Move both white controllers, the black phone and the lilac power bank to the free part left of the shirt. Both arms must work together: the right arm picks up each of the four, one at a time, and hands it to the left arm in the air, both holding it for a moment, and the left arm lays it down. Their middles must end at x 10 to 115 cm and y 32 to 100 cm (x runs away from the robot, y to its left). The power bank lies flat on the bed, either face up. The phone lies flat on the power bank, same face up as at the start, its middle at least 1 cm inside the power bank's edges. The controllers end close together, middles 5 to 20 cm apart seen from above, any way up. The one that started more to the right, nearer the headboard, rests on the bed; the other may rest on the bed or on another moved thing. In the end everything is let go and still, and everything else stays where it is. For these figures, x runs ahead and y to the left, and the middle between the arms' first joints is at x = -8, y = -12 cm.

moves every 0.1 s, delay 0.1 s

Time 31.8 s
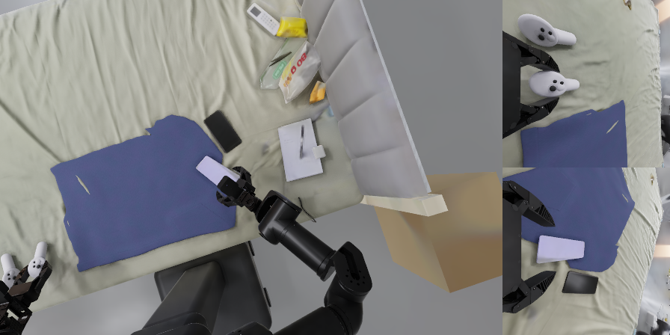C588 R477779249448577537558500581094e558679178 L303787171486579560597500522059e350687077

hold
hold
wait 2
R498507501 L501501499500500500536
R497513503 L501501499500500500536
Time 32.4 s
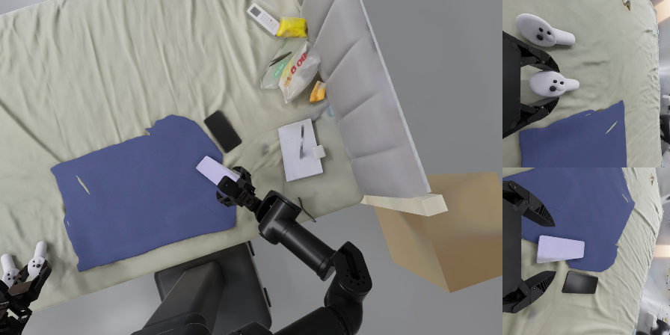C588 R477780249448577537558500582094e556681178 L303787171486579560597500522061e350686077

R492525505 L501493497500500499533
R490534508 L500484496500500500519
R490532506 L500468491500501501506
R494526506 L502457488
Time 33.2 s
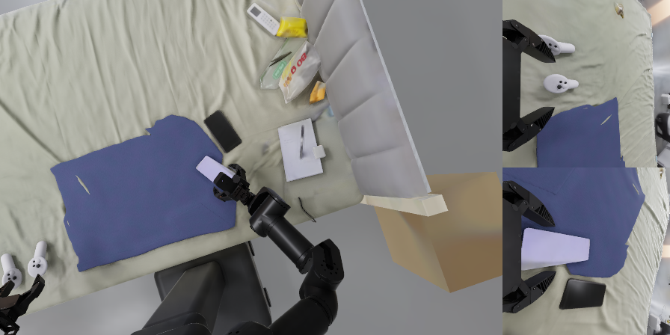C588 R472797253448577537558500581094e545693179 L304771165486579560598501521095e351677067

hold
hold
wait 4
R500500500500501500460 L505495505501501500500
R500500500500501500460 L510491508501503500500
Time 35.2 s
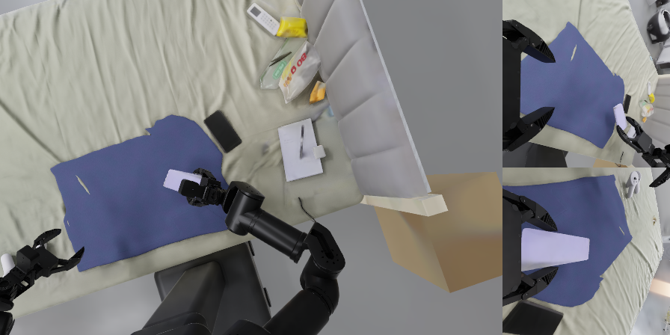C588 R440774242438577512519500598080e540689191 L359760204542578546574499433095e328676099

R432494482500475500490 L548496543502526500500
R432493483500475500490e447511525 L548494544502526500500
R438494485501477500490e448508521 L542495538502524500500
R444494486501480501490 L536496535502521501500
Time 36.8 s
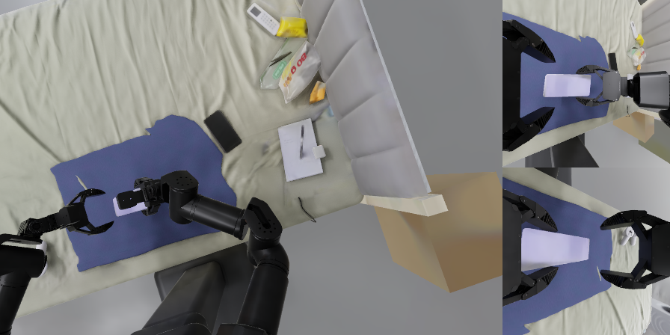C588 R402771231440578481470500595080e510694205 L386759225560578520530500405095e336691131

hold
L503504500
L506508501
L513517502500499500500
L518524503
L519524502
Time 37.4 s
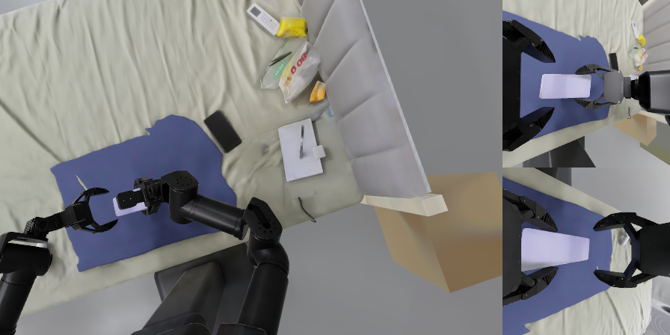C588 R402771231440578481470500595080e510694205 L390764227559578521531501405095e339693132

L516521502
L510515503
L508510502
L503505502
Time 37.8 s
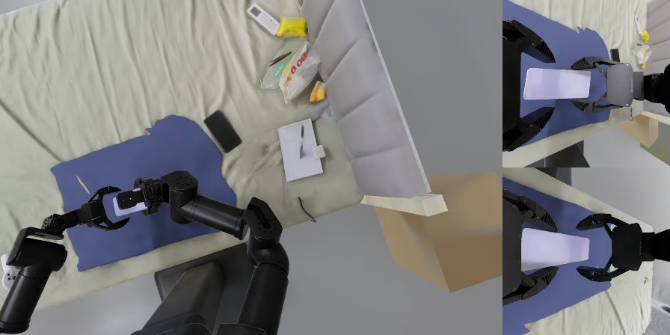C588 R402771231440578481470500595080e510694205 L395771227559578520531501405095e343697134

L501502501
hold
hold
hold
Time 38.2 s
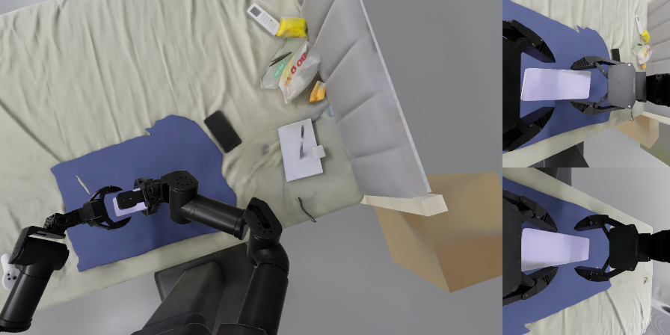C588 R402771231440578481470500595080e510694205 L395771228560578520531501405095e343697135

L501500500500500500460
L501500500500500500460
L500499500500500500460
L500500500500500500460
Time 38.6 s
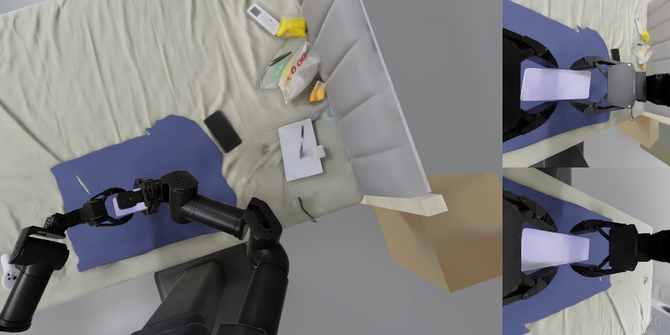C588 R402771231440578481469500595080e510694205 L396771228559578520531501405073e343697135

L500500500500500500460
L500500500500500500460
L500500500500500500460
hold
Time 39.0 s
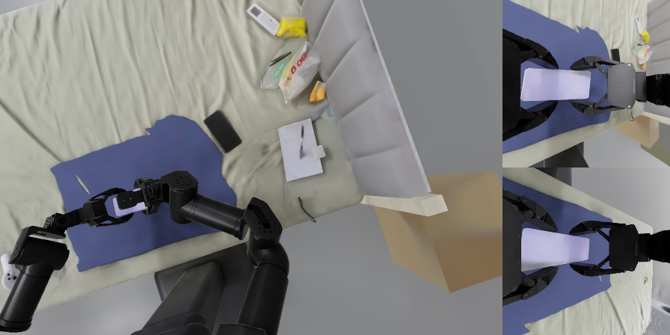C588 R402771231440578481469500595080e510694205 L396771228559578520531501405073e343697135

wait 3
R500499500500500500515
R500499501500500500515
R503496501500500499513
R505494501500500499508
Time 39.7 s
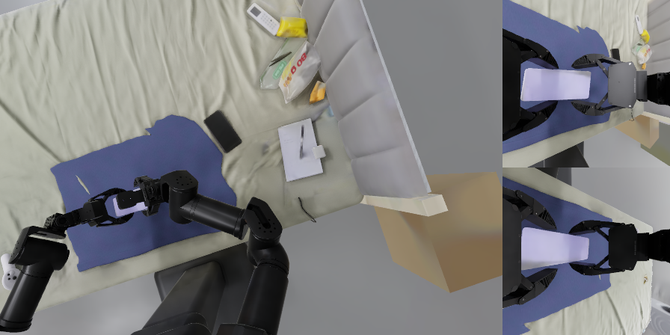C588 R402771231440578481469500595092e512693205 L396771228559578520531501405073e343697135

R512487504 L492498498
R518482506 L485497495
R528479513500505500500 L466496492500493500490
R534479517499509500500 L453495491500487500490
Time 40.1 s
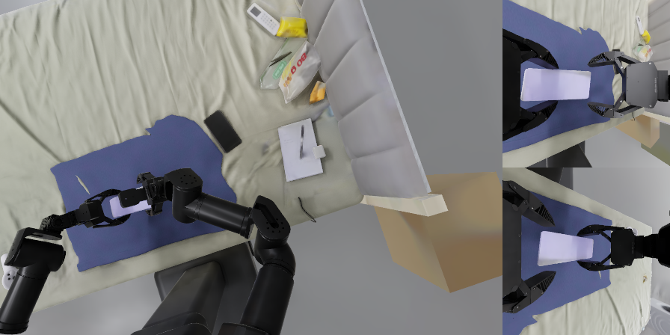C588 R409764234440578483472499596094e518691205 L390770226559578522534501406073e340695131

R541487522499513500500 L441498490499479500490
R542493525500516500500 L438499491500474500490
R544501526500519500500 L440500491500472500490
R542505526499520500500 L444501492499472500490
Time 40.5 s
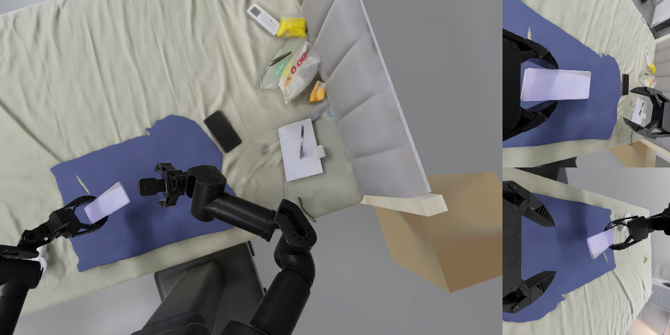C588 R425760245437577497494499600094e531688202 L365770223547578541565501424073e336692119

R542510526499520500500 L447501493500472500490
R541511526499521500500 L446501494500472500490
R541512526499521500500 L445501493500472500490
R541512526499521499500 L445500494500472500490
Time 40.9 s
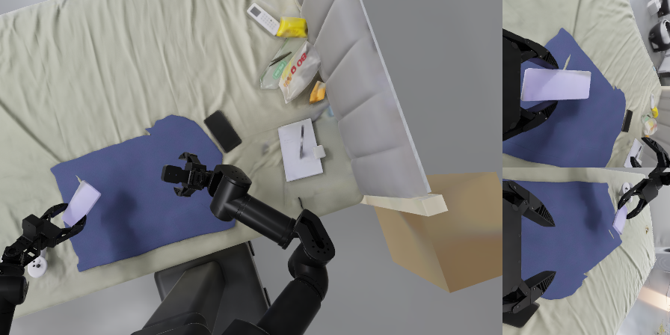C588 R441763257438577516524499597094e539688195 L342771221527578556590501456073e336691109

R543512527499521499500e509507480 L447500494500472499490
R543513527499521500500e506509481 L446501494500471499490
R542513526499521500500 L444501495500471500490e519517498
R541513526499521500500 L445501495500472500490
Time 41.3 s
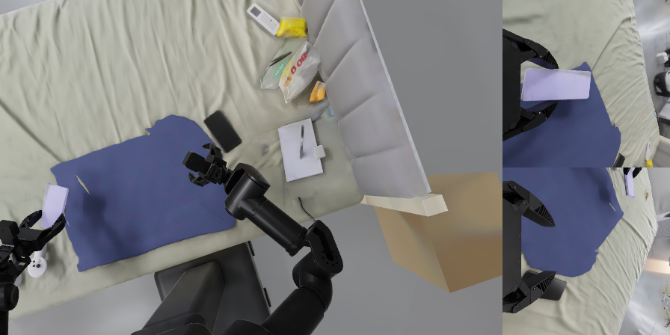C588 R457767269445577533551499586094e542691189 L320772219503579561600500495073e341695107

R540514527499521500500 L444503495501471500490
R541516526499521500500 L443506495501471500490
R539518526499520500500 L448520496501473500490
R536520526499519500500 L451532497501474500490
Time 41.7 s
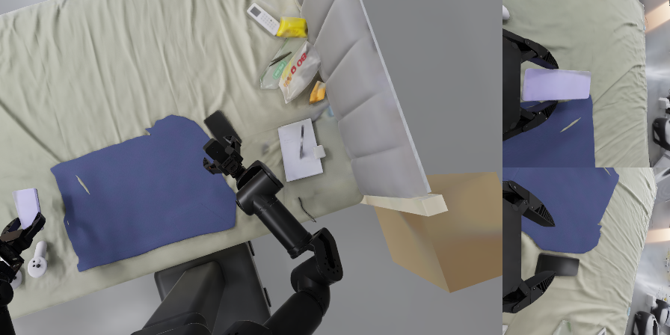C588 R473772281457576548574499567094e540694186 L298777216478579558594501534073e348702112

R525522521499514500500 L468541497500483499490
R516524516499510500500 L481542500501491499490
R507518510499505500500 L492534501500496500490
R501514504 L499528500
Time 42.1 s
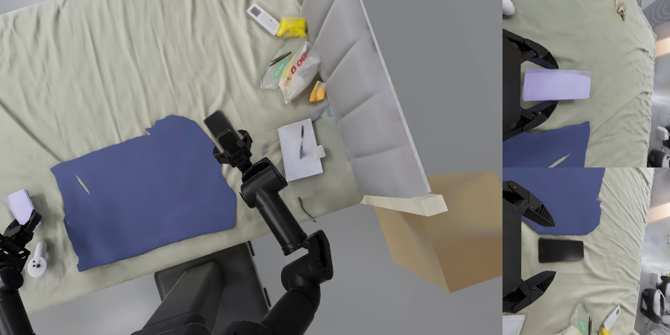C588 R481780288465577554583500555094e536697186 L289793215469579553587501550073e352705122

R499507501 L500516502
R499504499 L499511501
R500502499 L498504502
R500502498 L499500502
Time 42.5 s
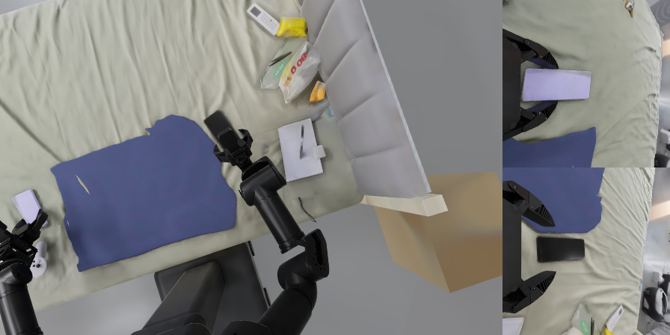C588 R481781289465577554584500555094e534697187 L289798215469579553586501550073e353705126

R500502498
R500502498
R500502498
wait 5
R499506502 L500500500501500500522
R498512505 L500500500501500500522
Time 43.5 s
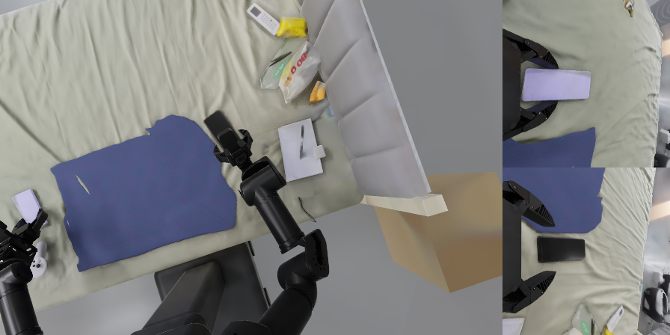C588 R480782288465577553583500555094e532698187 L289798216468578553587501550074e353705125

R495524509 L501493497500500500520
R493532513 L503487494499500500511
R494532510 L505472490
R497526509 L506461486
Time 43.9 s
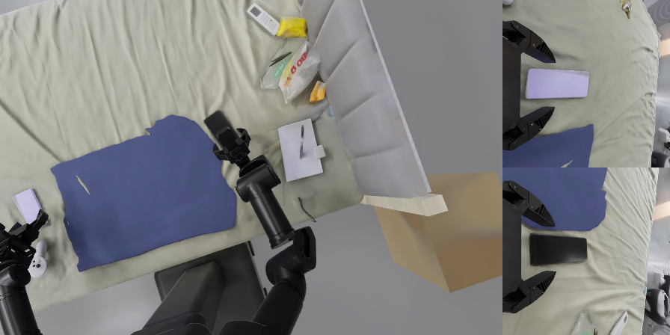C588 R478794291464577553583500556094e524700191 L290792215469579553587501550095e353705121

R499517508 L504465488
R498512505 L503476491
R500505503 L502490495
R500500502 L500498497
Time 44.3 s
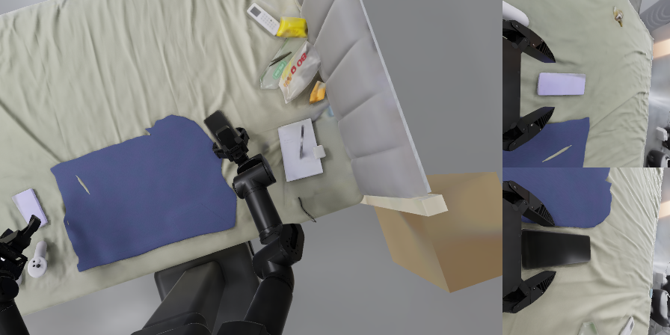C588 R477799293465577553583500555094e517700194 L292781211468578554587501550095e353705113

R500498502 L500501498
R500498502 L500501498
R500498502 L500501498
R500498502 L500501498
R500498502
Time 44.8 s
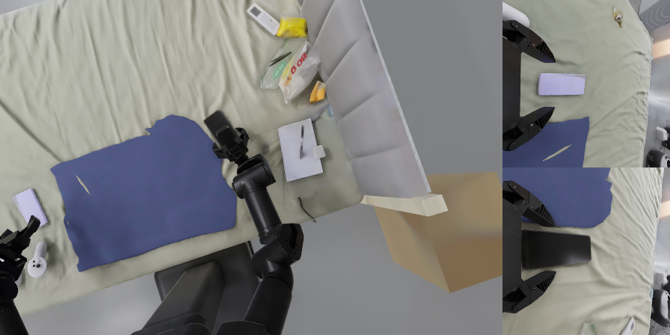C588 R477799293465577553583500555094e517700195 L292781211468578553587501550095e353705113

hold
hold
hold
hold
